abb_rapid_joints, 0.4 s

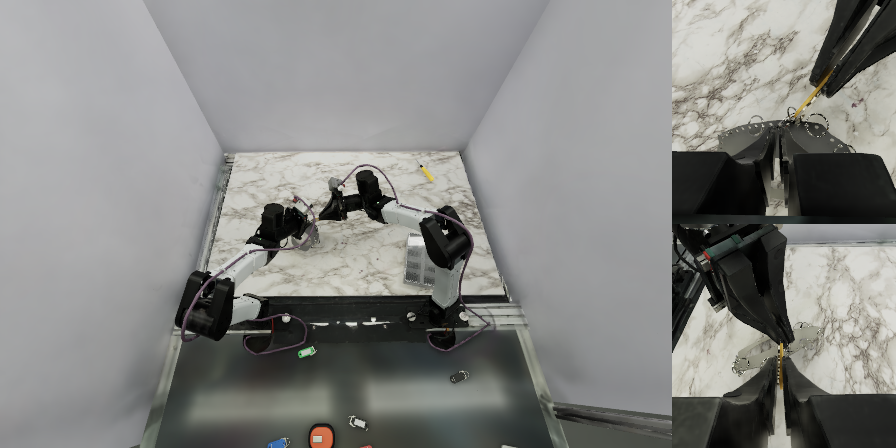R joints 35 111 72 18 -60 -17, 322 92 156, -10 98 -18, 99 10 -5, 4. L joints -19 70 30 14 21 10, 319 146 115, 68 -60 -42, -66 -75 -1, 2. Camera -169 50 952, 50 -1 -87, -1 -100 0
T_ROB_R: MoveAbsJ [34.9,111.4,72.1,17.8,-59.8,-16.8], vmax, fine, tool0;
T_ROB_R: g_MoveTo 3.5;
T_ROB_L: MoveAbsJ [-18.8,70.5,30.2,14.0,21.4,10.3], vmax, fine, tool0;
T_ROB_L: g_MoveTo 2.1;

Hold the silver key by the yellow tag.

T_ROB_R: MoveAbsJ [34.1,114.4,76.2,13.3,-61.9,-8.7], vmax, fine, tool0;
T_ROB_R: g_MoveTo 0.0;
T_ROB_L: MoveAbsJ [-21.0,70.0,32.0,9.3,19.3,16.4], vmax, fine, tool0;
T_ROB_L: g_MoveTo 0.0;
